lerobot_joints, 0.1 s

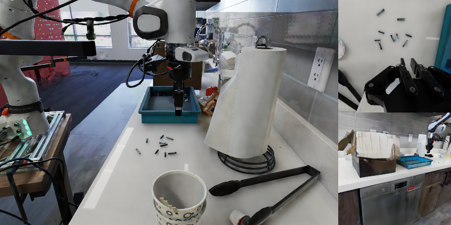R joints -30 26 -2 -95 1 122 -16, 572 -356 112, -1 -2 -100, 29 96 -2, 21. Camera 383 -968 380, 23 89 -39, 97 -25 0
{"j1.pos": -29.7, "j2.pos": 26.1, "j3.pos": -2.4, "j4.pos": -95.0, "j5.pos": 0.6, "j6.pos": 122.2, "j7.pos": -15.6, "grip.pos": 24}

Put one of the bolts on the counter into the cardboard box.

{"j1.pos": -31.4, "j2.pos": 26.5, "j3.pos": -1.7, "j4.pos": -95.9, "j5.pos": 2.0, "j6.pos": 123.1, "j7.pos": -19.8, "grip.pos": 23}
